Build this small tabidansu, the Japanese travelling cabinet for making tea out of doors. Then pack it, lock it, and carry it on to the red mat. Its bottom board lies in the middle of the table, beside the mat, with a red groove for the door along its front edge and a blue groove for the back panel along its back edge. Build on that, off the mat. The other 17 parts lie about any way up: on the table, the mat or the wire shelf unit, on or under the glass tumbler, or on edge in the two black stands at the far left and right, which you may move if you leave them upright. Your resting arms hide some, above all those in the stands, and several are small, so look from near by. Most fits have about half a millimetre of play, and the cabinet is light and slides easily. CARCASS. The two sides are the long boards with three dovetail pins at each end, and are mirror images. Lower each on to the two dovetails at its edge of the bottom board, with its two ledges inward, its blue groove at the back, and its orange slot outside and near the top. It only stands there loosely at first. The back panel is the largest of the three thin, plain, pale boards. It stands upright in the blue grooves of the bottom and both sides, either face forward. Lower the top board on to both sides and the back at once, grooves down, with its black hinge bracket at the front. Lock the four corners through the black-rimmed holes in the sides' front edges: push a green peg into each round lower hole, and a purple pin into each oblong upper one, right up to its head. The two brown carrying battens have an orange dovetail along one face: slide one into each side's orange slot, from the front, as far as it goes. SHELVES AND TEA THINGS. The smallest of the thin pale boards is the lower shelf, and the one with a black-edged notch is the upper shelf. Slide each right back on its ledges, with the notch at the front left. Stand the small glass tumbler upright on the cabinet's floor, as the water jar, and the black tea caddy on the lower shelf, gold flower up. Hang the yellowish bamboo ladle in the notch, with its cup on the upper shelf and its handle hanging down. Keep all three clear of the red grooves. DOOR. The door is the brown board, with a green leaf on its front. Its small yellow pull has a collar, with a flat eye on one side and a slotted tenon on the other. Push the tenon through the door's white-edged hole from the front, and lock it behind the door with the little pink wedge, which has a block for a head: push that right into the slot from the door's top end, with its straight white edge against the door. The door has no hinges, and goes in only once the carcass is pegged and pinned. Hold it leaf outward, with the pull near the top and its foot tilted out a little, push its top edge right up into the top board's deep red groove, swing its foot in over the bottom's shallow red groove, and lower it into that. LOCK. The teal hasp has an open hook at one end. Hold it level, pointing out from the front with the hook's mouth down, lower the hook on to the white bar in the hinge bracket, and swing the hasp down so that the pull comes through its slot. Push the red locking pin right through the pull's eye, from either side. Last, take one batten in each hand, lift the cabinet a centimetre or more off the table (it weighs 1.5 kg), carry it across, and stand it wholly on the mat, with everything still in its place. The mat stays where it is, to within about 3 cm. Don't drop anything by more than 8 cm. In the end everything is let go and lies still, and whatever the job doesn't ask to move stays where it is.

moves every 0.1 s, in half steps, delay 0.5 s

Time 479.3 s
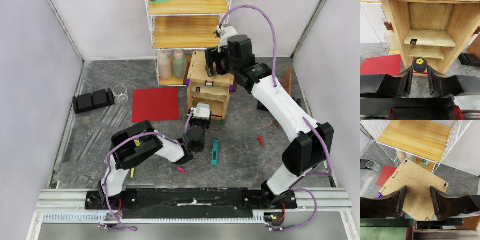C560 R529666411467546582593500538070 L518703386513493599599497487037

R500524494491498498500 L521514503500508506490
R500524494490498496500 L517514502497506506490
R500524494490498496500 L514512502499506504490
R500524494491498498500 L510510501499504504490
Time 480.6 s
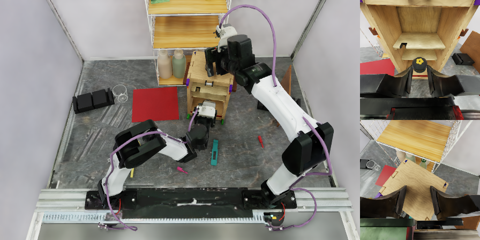C560 R529666411467546582593500538070 L523702387519492598598498481037

R500524494490498496500
R500524494490498496500
R500524494491498498500
R500524494491498498500 L499498510
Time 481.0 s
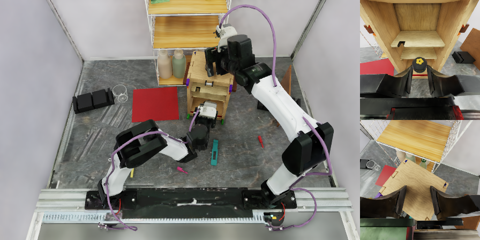C560 R529666411467546582593500538070 L524703387520492598598500480037

R500524494490498496500 L501498520
R500524494490498496500 L503496532501500499490
R500524494491498498500 L503498541
R500524494491498498500 L505502542503500500490
R500524494490498496500 L506502541
R500524494490498496500 L509502538
R500524494490498496500 L509500535
R500524494491498498500 L510500533
R500524494491498498500 L509502532
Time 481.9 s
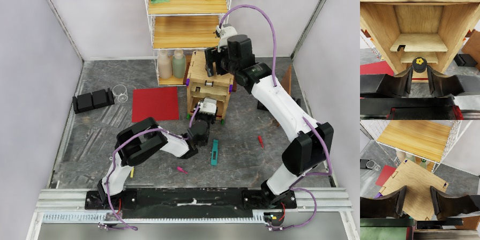C560 R529666411467546582593500538070 L524702393518491598598499482037

R500524494491498498500 L507504522
R500524494490498496500 L505504518
R500524494490498496500 L505504515
R500524494491498498500 L505502518
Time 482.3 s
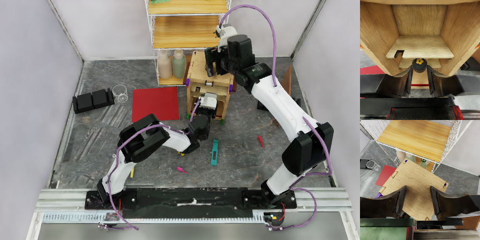C560 R529666411467546582593500538070 L525703399518490598598499482037

R500524494491498498500 L505502515
R500524494490498496500 L504504514
R500524494490498496500 L503506511
R500524494491498498500 L502508510
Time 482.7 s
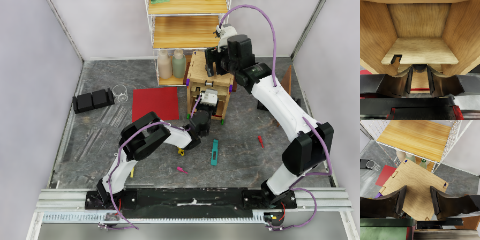C560 R529666411467546582593500538070 L526703402519491598598500481037

R500524494491498498500 L502508510
R500524494490498496500 L500504508
R500524494490498496500 L500500506
R500524494490498496500
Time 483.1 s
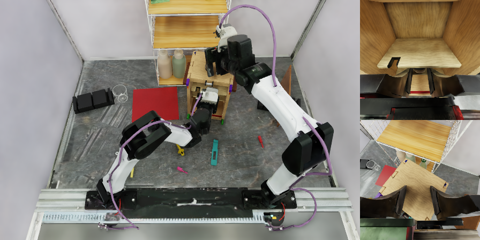C560 R529666411467546582593500538070 L526704404519491598598500481037

R500524494491498498500
R500524494490498496500
R500524494491498498500
R500524494491498498500
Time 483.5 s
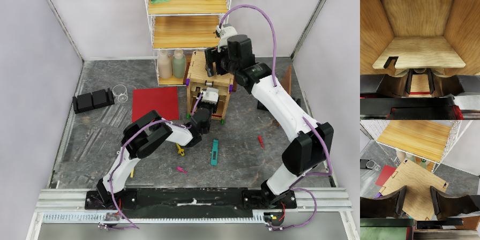C560 R529666411467546582593500538070 L526705405519491598598501481037

R500524494491498498500
R500524494490498496500
R500524494490498496500
R500524494490498496500
R500524494491498498500
R500524494491498498500
R500524494490498496500 L501498499503500497516
R500524494490498496500 L501498499501500499516
R500524494491498498500 L500498500501500499515
R500524494491498498500
R500524494490498496500
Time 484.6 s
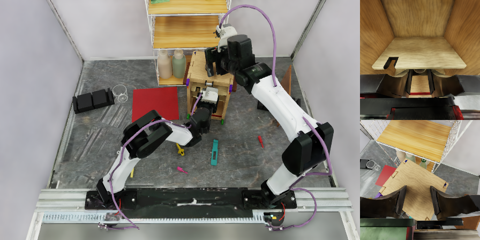C560 R529666411467546582593500538070 L526705405519491598598500481037

R500524494490498496500
R500524494491498498500
R500524494490498496500
R500524494490498496500
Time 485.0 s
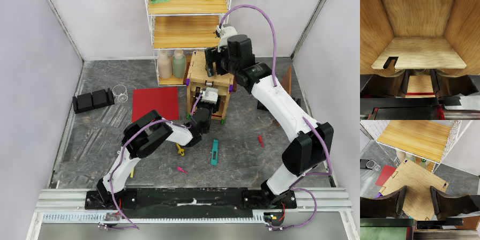C560 R529666411467546582593500538070 L527705405519491598598499481052

R500524494491498498500 L498500496
R500524494491498498500 L500498492
R500524494491498498500 L498498482
R500524494490498496500 L494498473497500500500
R500524494490498496500 L491498462
R500524494491498498500 L485496457
R500524494490498496500 L487484443496498499500
R500524494490498496500 L487482434
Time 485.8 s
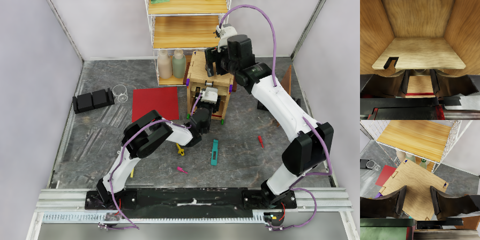C560 R529666411467546582593500538070 L527705405519490598598499481052

R500524494491498498500 L487480445
R500524494491498498500 L484480453496496499500
R500524494490498496500 L482482460496496499500
R500524494490498496500 L480484460496496499500
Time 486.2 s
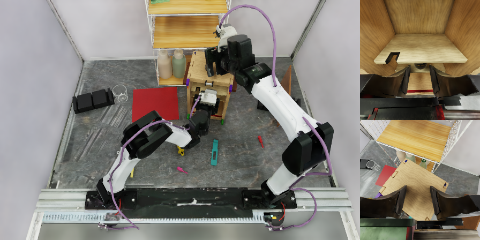C560 R529666411467546582593500538070 L525707402520492598598500480052

R500524494491498498500 L484486461
R500524494491498498500 L485490462496496502500
R500524494491498498500 L486494468496496502500
R500524494490498496500 L484494470496496502500
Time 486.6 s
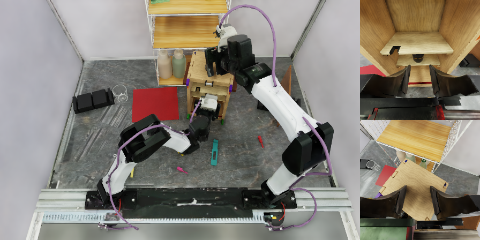C560 R529666411467546582593500538070 L525705396521493598598499479052

R500524494490498496500 L484492470494496503500
R500524494490498496500 L483492468496496504500
R500524494491498498500 L486492474496496504500
R500524494491498498500 L488496478497496503500
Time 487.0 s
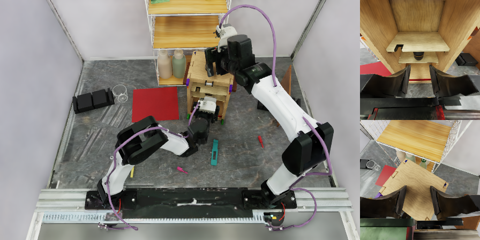C560 R529666411467546582593500538070 L525704392521493598598498479052

R500524494491498498500 L486500482496496504500
R500524494491498498500 L488500484496496504500
R500524494491498498500 L488500484496498504500
R500524494490498496500 L488500484496498504500
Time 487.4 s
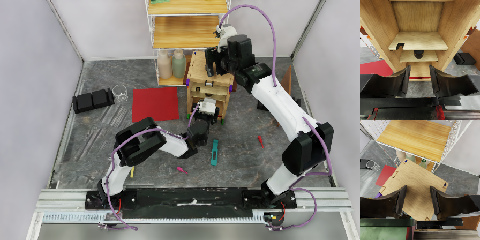C560 R529666411467546582593500538070 L524703390520494598598498479052

R500524494491498498500 L491498486
R500524494491498498500 L495498490
R500524494490498496500 L497502497
R500524494491498498500 L496506499
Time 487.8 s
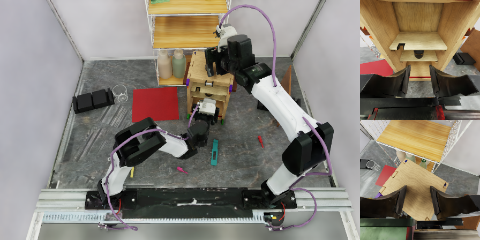C560 R529666411467546582593500538070 L524703390520494598598498480052

R500524494490498496500 L497504500
R500524494490498496500
R500524494491498498500
R500524494491498498500
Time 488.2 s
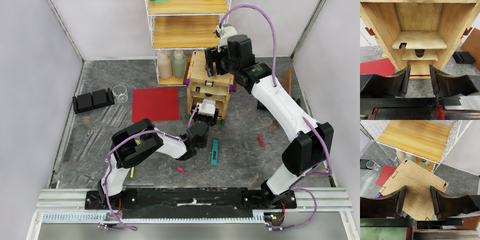C560 R529666411467546582593500538070 L523702388519495598598499481052

R500524494490498496500
R500524494490498496500 L494502500500498497526
R500524494491498498500 L487506496498496496526
R500524494490498496500 L466518490494492489519
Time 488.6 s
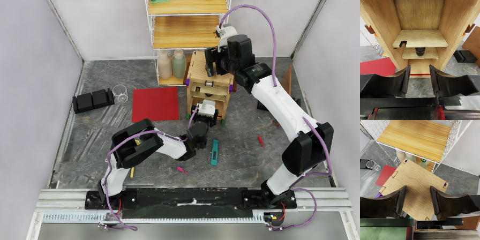C560 R529666411467546582593500538070 L522703388519496598598500481052

R500524494491498498500 L447526487491488483500
R500524494490498496500 L430532485488482478500
R500524494490498496500 L421532485487478475500
R500524494490498496500 L423532487487478475500
R500524494491498498500 L417532490489476476500
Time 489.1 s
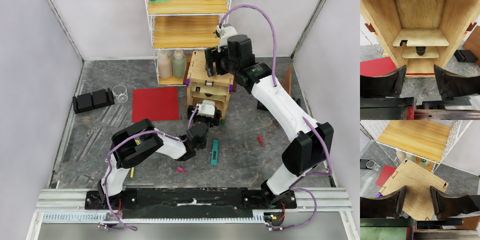C560 R529666411467546582593500538070 L521705387518498598598499482078

R500524494491498498500 L412534493489472476500
R500524494491498498500 L405536498489470479500
R500524494490498496500 L400532501491468481500
R500524494491498498500 L397528506494466483500
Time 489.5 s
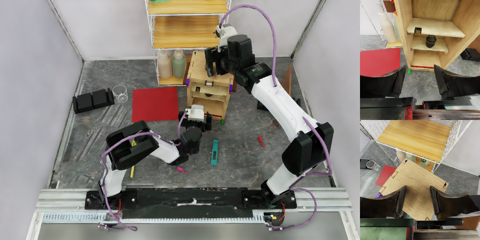C560 R529666411467546582593500538070 L511710383511503599599490489078

R500524494491498498500 L397524509495466487500
R500524494490498496500 L396518516497464492500
R500524494490498496500 L396512522500464497500
R500524494491498498500 L399506528500464500500
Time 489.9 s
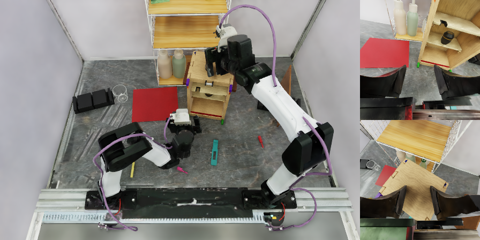C560 R529666411467546582593500538070 L498715380501508600598480501078

R500524494491498498500 L403500536499464507500
R500524494490498496500 L407492543502464510500
R500524494490498496500 L410490545501464514500
R500524494491498498500 L415490552499466518500
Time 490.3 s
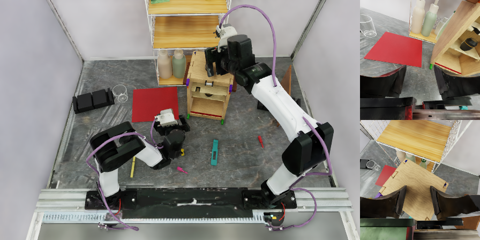C560 R529666411467546582593500538070 L484717382486510598595474516078

R500524494491498498500 L419486559498466520500
R500524494491498498500 L425486565497468521500
R500524494490498496500 L424500563493468523500
R500524494490498496500 L422512559487468523500
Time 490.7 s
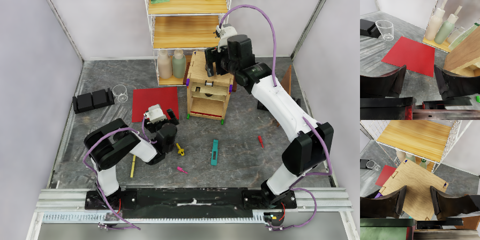C560 R529666411467546582593500538070 L469716388469509595592476532078

R500524494491498498500 L424518558485468522500
R500524494491498498500 L420528552484468521500
R500524494490498496500 L424538545481470518500
R500524494490498496500 L430546536480474517500
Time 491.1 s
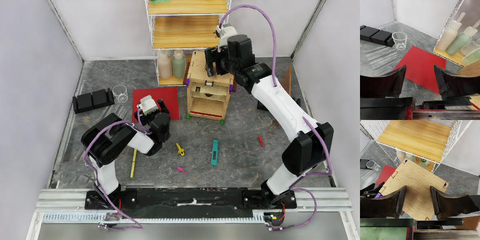C560 R529666411467546582593500538070 L458713396454506588586481547078

R500524494491498498500 L446540527482478514500
R500524494491498498500 L456538519484482512500
R500524494490498496500 L461538516485484511500
R500524494491498498500 L464538513486486509500
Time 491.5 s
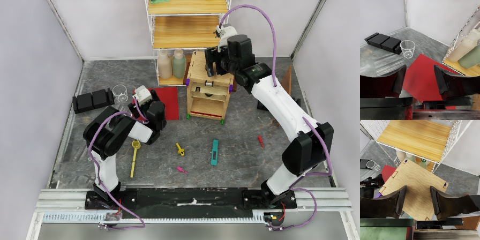C560 R529666411467546582593500538070 L447714405440506580579487560078

R500524494491498498500 L464536513488486508500
R500524494491498498500 L469532510489488506500
R500524494490498496500 L474528511489488506500
R500524494490498496500 L475528510490488505500
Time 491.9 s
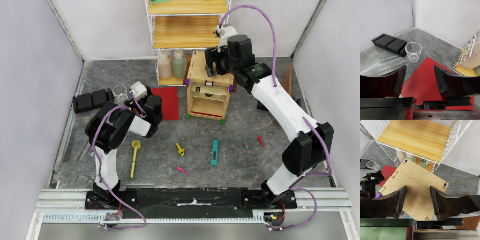C560 R529666411467546582593500538070 L440717408434508575574492567078

R500524494491498498500 L475530510492488503500
R500524494491498498500 L474532508492488503500
R500524494490498496500 L476530505492490503500
R500524494490498496500 L482526505492492503500
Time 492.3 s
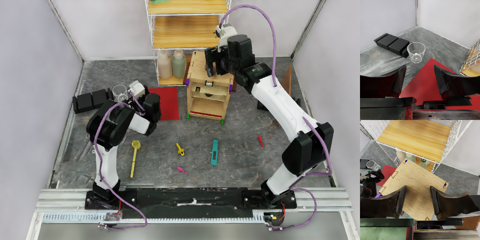C560 R529666411467546582593500538070 L437719409431509572572496570078

R500524494491498498500 L486522504493494505500
R500524494491498498500 L489520503494494503500
R500524494490498496500 L487518505494494503500
R500524494490498496500 L487518505494494503500
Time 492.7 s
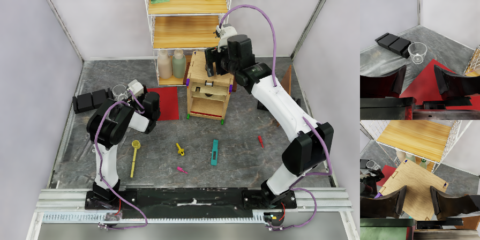C560 R529666411467546582593500538070 L435720410429510570570497572078

R500524494491498498500 L489516503494494503500
R500524494491498498500 L492512500
R500524494490498496500 L497504500
R500524494490498496500
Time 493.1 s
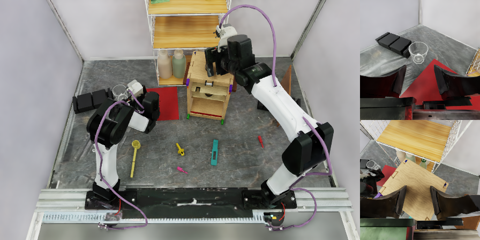C560 R529666411467546582593500538070 L434721410429510569569497572078

R500524494490498496500
R500524494491498498500
R500524494490498496500
R500524494490498496500
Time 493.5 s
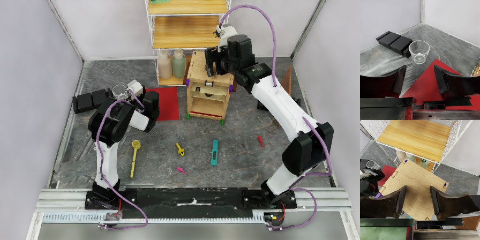C560 R529666411467546582593500538070 L433723411427511567568500574078

R500524494491498498500 L495502506
R500524494491498498500 L486502512
R500524494490498496500 L478506521
R500524494490498496500 L472506528
R500524494491498498500 L475504534503504500500
R500524494491498498500 L478502536503506500500
R500524494490498496500 L485500538503508500500
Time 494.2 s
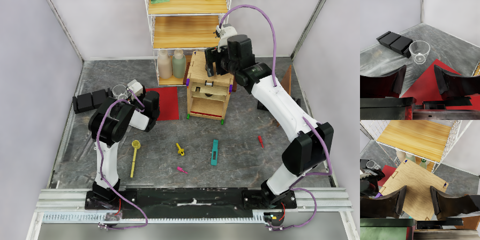C560 R529666411467546582593500538070 L432723411426511566567500574078

R500524494490498496500 L489498536503510500500
R500524494491498498500 L496496529503510500500
R500524494491498498500 L498496526503510500500
R500524494490498496500 L500496524503510500500
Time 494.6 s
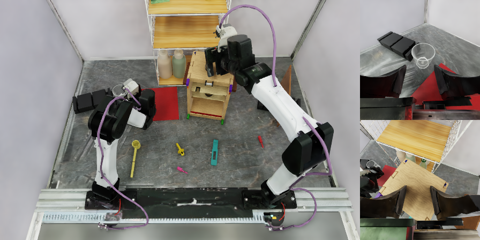C560 R529666411467546582593500538070 L426725414423511563564501577078

R500524494490498496500 L498496526503510500500
R500524494490498496500 L498496523503508500500
R500524494491498498500 L498496523503508500500
R500524494491498498500 L498498523503510500500
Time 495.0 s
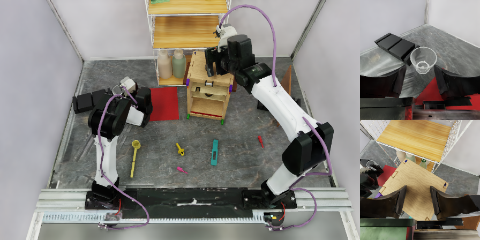C560 R529666411467546582593500538070 L423726417423511563564501577078

R500524494490498496500 L501496520503510500500
R500524494490498496500 L504496517503510500500
R500524494491498498500 L506494514503508500500
R500524494491498498500 L509492514503508500500
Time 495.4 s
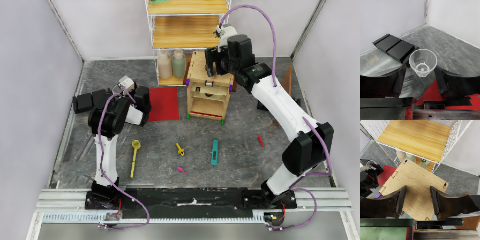C560 R529666411467546582593500538070 L421726418423511563564501577078

R500524494491498498500 L509494514503508500500
R500524494490498496500 L508494512503508500500
R500524494490498496500 L508496510501508499500
R500524494491498498500 L505496507
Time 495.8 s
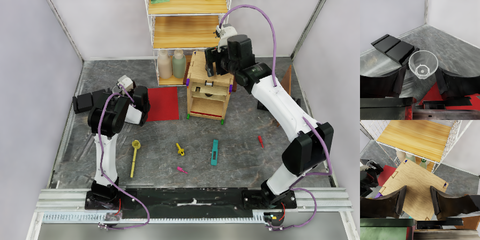C560 R529666411467546582593500538070 L420727419424511564564501577078

R500524494491498498500 L502498504
R500524494490498496500 L501496501
R500524494490498496500 L499496499
R500524494490498496500 L499496499
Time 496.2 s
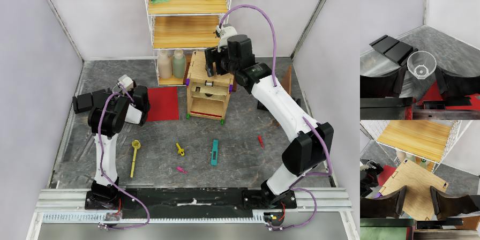C560 R529666411467546582593500538070 L421726420425510566566500575078

R500524494491498498500 L499496499
R500524494491498498500 L499496499
R500524494490498496500 L499496499
R500524494490498496500 L499496499
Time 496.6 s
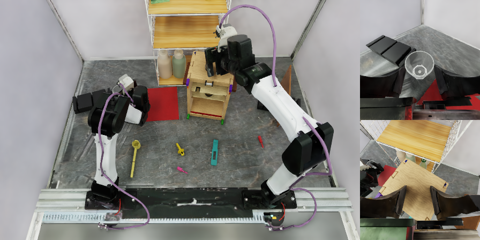C560 R529666411467546582593500538070 L422726421427511567567500574078

R500524494491498498500
R500524494491498498500
R500524494490498496500 L499496499501498501460
R500524494491498498500 L499496499501498501460
R500524494491498498500 L499496499500498500460
R500524494490498496500 L500496500500498500460
R500524494490498496500 L500496500500498500460
R500524494490498496500 L499498499500498500460
R500524494491498498500 L500498500
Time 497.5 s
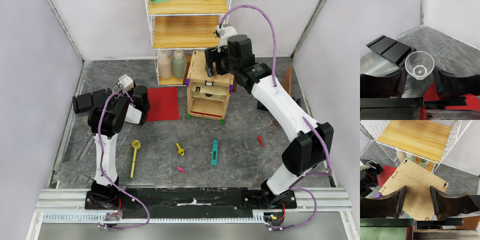C560 R529666411467546582593500538070 L421726421427511567567500574059

R500524494491498498500
R500524494490498496500
R500524494490498496500
R500524494490498496500
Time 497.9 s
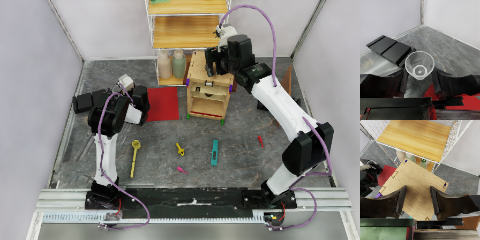C560 R529666411467546582593500538070 L421726421426511567567500574059

R500524494491498498500
R500524494491498498500
R500524494491498498500
R500524494490498496500
R500524494490498496500
R500524494491498498500
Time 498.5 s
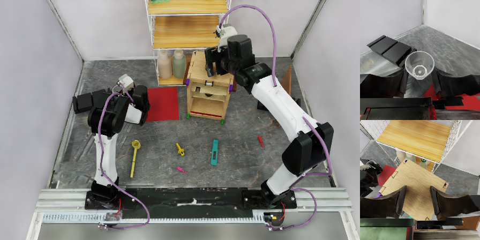C560 R529666411467546582593500538070 L421726421426511566567501574059

R500524494491498498500
R500524494490498496500
R500524494490498496500 L504492498
R500524494491498498500 L506488497
R500524494491498498500 L518476486501502501490
R500524494491498498500 L527464479
R500524494490498496500 L551464465501508501490
R500524494490498496500 L573474453500514503490
R500524494491498498500 L570490453497514503490
R500524494491498498500 L570504453496516504490
R500524494490498496500 L569508454497516506490
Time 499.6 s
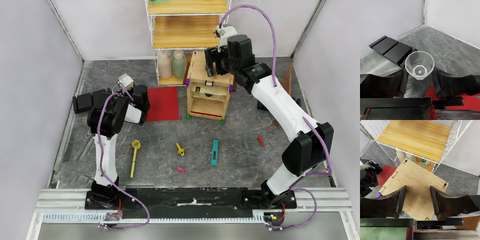C560 R529666411467546582593500538070 L421724420425511566566501575059

R500524494490498496500 L575508450497518506490
R500524494491498498500 L559502462500514503490
R500524494491498498500 L561494463504516501490
R500524494490498496500 L561490463506518500490
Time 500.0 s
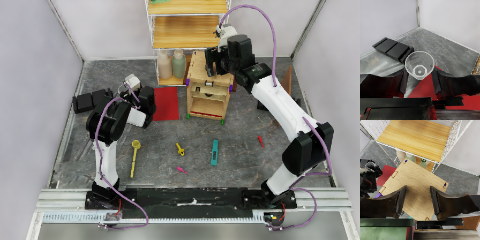C560 R529666411467546582593500538070 L433719415431510572572501569059

R500524494490498496500 L571494454504522501490
R500524494491498498500 L561496463504518501490
R500524494490498496500 L565494464504522501490
R500524494490498496500 L562492462503522500490
